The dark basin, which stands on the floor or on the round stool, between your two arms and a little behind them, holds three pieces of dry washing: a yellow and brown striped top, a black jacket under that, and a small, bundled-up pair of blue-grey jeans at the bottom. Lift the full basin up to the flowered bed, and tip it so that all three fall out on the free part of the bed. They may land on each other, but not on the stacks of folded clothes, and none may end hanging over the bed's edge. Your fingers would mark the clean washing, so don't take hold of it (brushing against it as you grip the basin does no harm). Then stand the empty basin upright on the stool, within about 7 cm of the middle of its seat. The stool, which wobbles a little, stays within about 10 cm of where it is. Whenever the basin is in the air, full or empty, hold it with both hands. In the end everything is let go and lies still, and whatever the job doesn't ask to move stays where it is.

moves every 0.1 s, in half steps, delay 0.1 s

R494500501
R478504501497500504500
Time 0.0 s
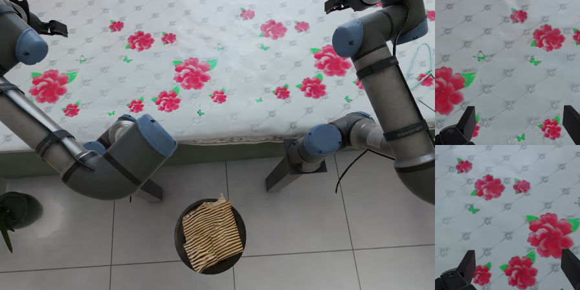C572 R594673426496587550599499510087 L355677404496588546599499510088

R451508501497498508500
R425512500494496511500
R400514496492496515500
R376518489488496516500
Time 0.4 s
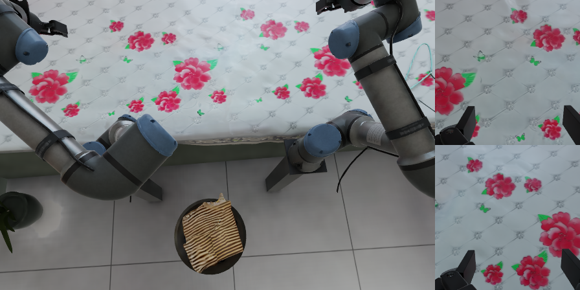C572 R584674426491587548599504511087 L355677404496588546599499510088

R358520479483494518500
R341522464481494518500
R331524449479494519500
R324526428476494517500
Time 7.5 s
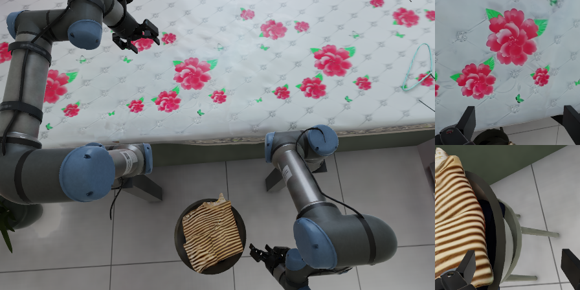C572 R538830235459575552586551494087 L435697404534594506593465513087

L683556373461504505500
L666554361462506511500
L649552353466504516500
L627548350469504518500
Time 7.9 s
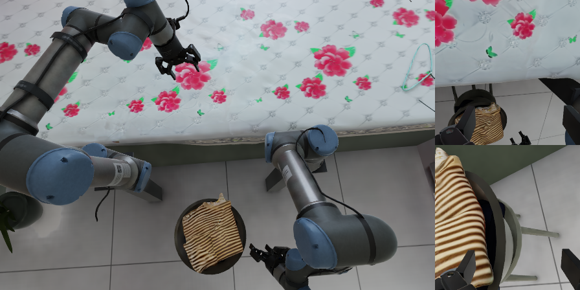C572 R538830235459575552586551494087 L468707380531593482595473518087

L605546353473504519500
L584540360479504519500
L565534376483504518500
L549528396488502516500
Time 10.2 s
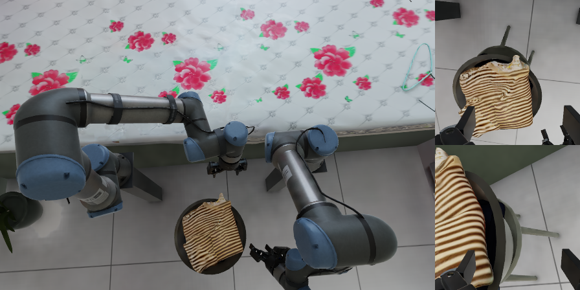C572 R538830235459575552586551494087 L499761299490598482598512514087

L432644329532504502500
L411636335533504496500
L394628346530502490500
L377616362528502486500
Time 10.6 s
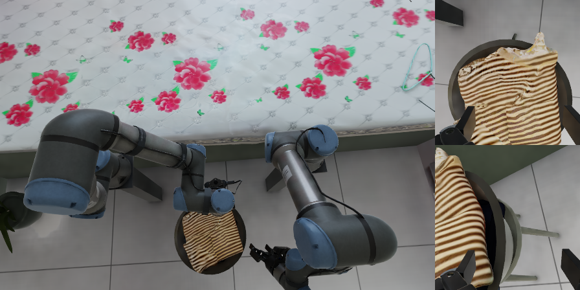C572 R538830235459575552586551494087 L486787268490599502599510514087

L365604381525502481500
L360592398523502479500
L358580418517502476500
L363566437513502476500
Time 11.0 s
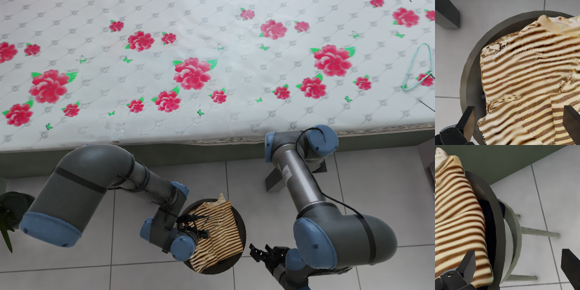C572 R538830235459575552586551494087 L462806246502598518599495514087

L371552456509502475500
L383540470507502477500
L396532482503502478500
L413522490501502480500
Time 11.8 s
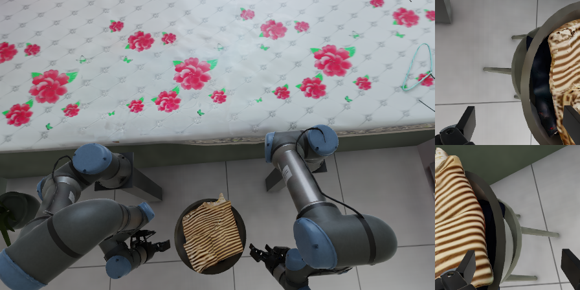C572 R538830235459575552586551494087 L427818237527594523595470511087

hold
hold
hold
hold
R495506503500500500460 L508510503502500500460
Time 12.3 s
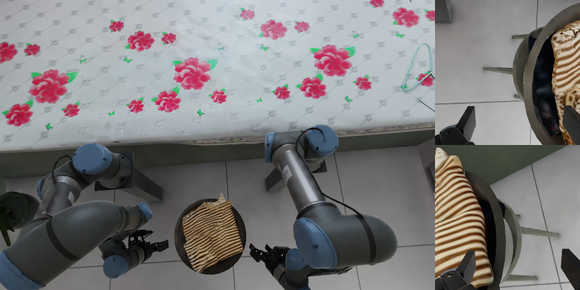C572 R538830235459575552586551494087 L425818237527593523595469511087

R489510509502500500460 L513520506502500500460
R486512510502500500460 L519528507502500498460
R485512510502500500467 L519528507500500498467
R487512508500500500482 L519528507502500500483
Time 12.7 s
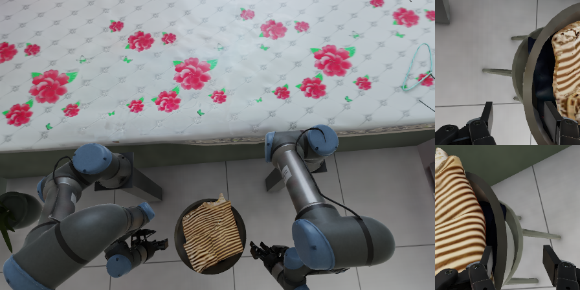C572 R536832237459574553586551495051 L427822238528593524595469511051

R485514510500500500490 L519526507502500500491
R486512510 L519526507
R491508507 L514518504
R491508507502500500500 L513520506
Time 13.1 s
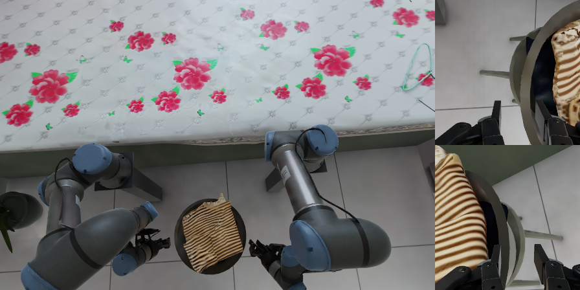C572 R534834238459574553586551495037 L430826239528593525595469510038

R489510507 L516522504
R485512510 L519528509
R485512508 L519526507502500500500
R486512510502500500500 L519528509
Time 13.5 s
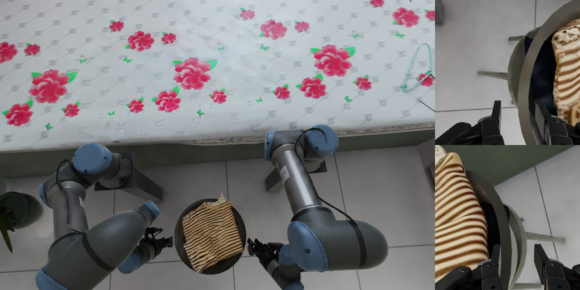C572 R532836240459574554586551495037 L433830240528593525595469510038

R486512510 L521528507
R486512510 L519528507502500500500
R489508505 L514518504
R489510509 L511518506
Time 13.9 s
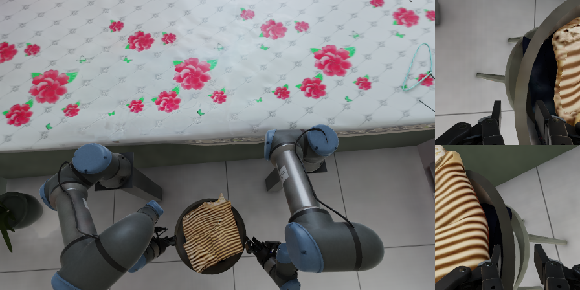C572 R530838242459573555586551496037 L436835242527593526595469510038

R486512510 L509520507
R482512512 L511520506
R483506510 L508514503
R485506510 L510514503
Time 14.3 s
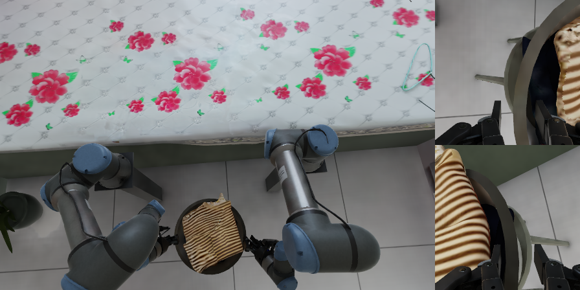C572 R528840244459573555586551496037 L438838243527593526595469510038

R485510510 L509518505
R486516512 L509520505
R488516511 L507518505
R490514511 L507518505
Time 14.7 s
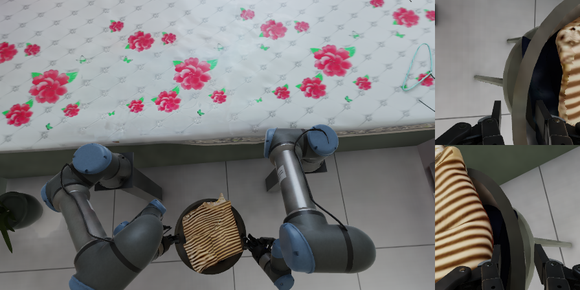C572 R525842246459573555586551496037 L439841243527593526595469510038

R491512509 L507516505
R491510509 L508516503
R493510509 L508514503
R493508507 L506512503
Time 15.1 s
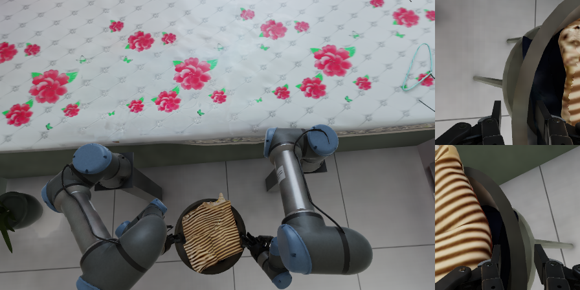C572 R524844247459573555586551496037 L440844244527593526595469510038

R493508507 L506510503
R493508505 L504510503
R493508505 L506510503
R493506505 L504508503
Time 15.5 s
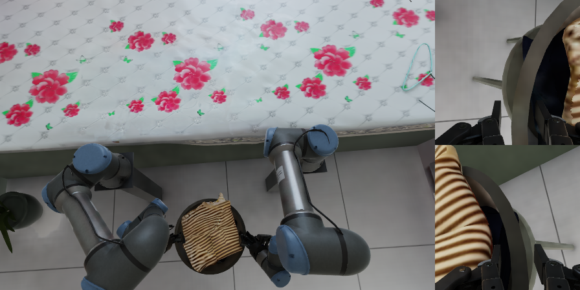C572 R523846248459573555586551496037 L440846245527593526595469510038

R493504505 L506506501
R493504505 L506506501
R493504505 L506506501
R493504505 L506506499
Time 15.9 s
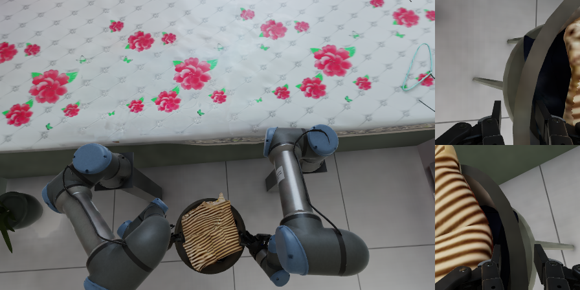C572 R523846249459573554586551496036 L440847245527593526595470510037

R493504505 L508506499
R491504507 L508506499
R491504507 L508504499
R491504507 L510504497
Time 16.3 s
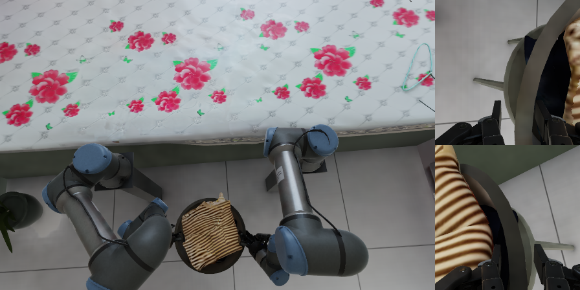C572 R522847249459573554586551496036 L440848246527593527595470509037

R500500500 L500500500500500500500
hold
R508494499 L492494501
R508492499 L490486497
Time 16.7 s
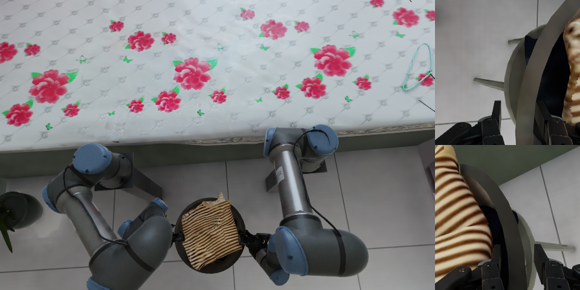C572 R523847250459573555586551496036 L440848246526593527595470509037

R506494499 L492488497
L496492497
L500500500
hold
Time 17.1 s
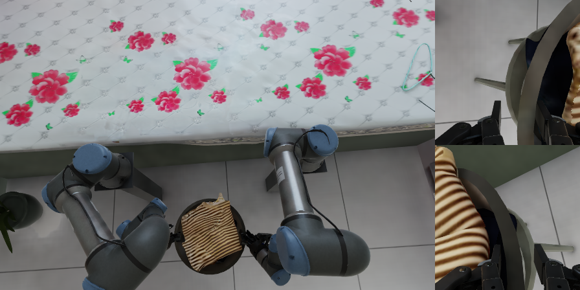C572 R524847250459573555586551496036 L439847246527593526595470510038

hold
hold
hold
hold
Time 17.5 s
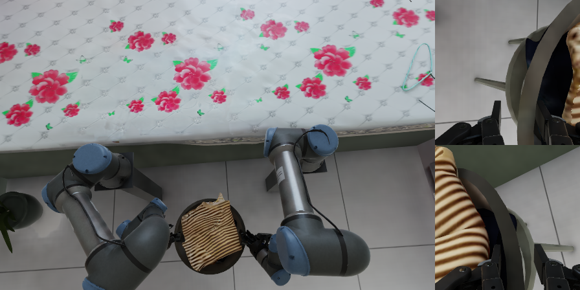C572 R524847250459573555586551496036 L439847246527593526595470510038

hold
hold
hold
hold
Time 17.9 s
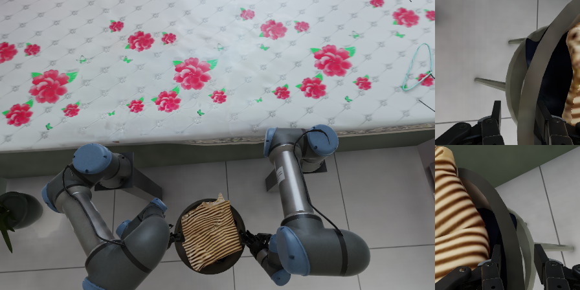C572 R524846249459573555586551496036 L439847246527593526595470510038

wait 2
R495500503500498500500 L504500501
R493500507498496502500 L506500499498500498500
R493502509498492502500 L508502499
R494502511499492504500 L508502499497500495500
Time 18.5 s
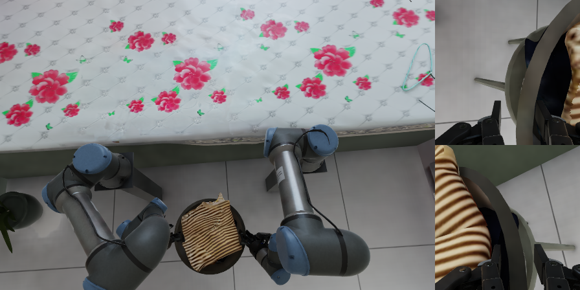C572 R523846250458573553585552497036 L439847246527593526595470510038

R495502509500492502500 L506504501499500496500
R494502511 L506502501
R495504509500496502500 L506502501501500496495
R495504509500496502500 L506502499499502496495
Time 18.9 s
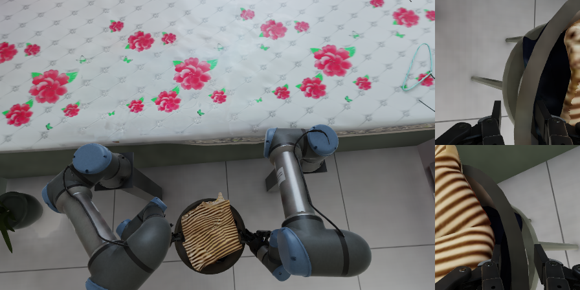C572 R522847251455573551585553500036 L440847246529592525594468510037

R494504511500494502500 L506502499
R496502512 L504502499
R500500500500500500500 L500500500
R500500500
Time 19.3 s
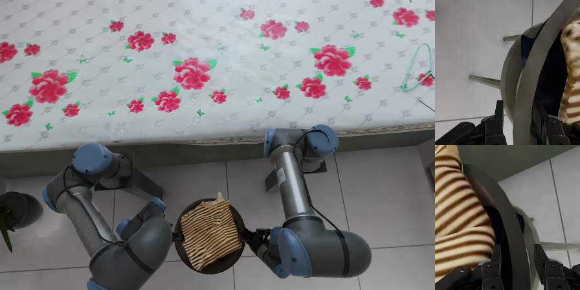C572 R521847252453573549584554501036 L441847246530592524594467509033

hold
hold
hold
hold
R500500502500498500489 L500500500500500500493
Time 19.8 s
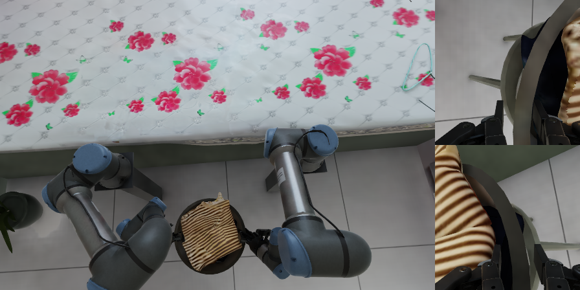C572 R521847252453573550585553501036 L441847245531592524594466509033

R500500502500498500489 L500500500500500500493
R500500502500498500489 L500500500500500500494
hold
hold
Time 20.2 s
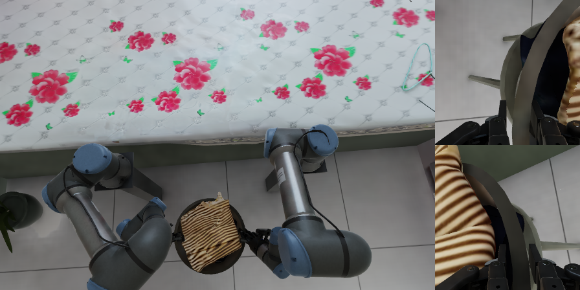C572 R521847252453573549584554501025 L441847245531592524594466509026

hold
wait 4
R497502504 L502502500
R497502506500498502500 L502504500500500498500
R495502507 L504504503
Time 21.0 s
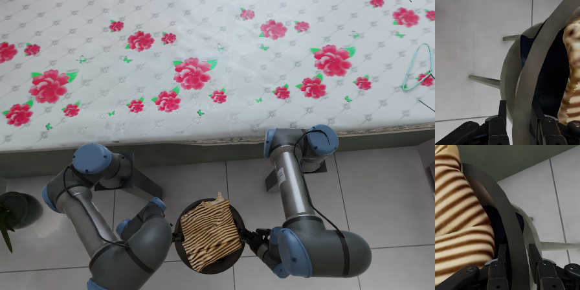C572 R521847252453573549585553501025 L441847245531592524594466509026

R495502505499496504500 L504504503499500496500
R495502505 L504502501
R497502506 L504502501499500496500
R497500504502500502500 L504502503
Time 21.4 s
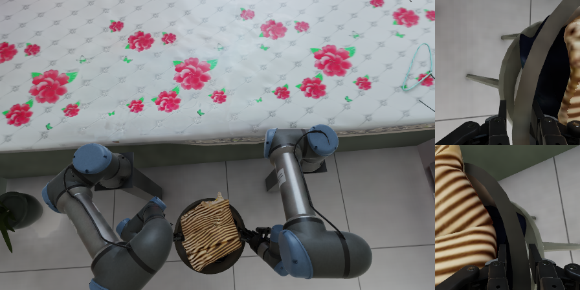C572 R521847253451573548584555503025 L441848246532592524593465509026

R497502504502498502500 L506502503
R497502506 L506502501501500496500
R497502504500498502500 L506502499
R495502505499498504500 L506502499499500496500
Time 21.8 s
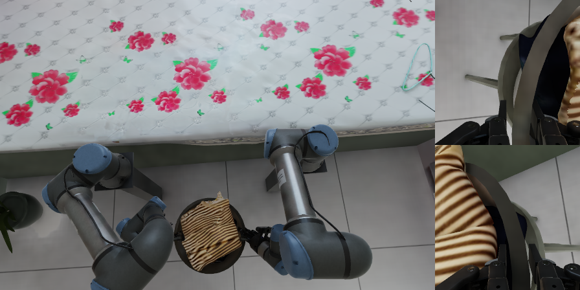C572 R520848253450572548583556504025 L441848246534591524593463509026

R495502505 L508502499
R495502507500496502500 L508502501499500496500
R495500507 L508502501
R495500505 L508500499
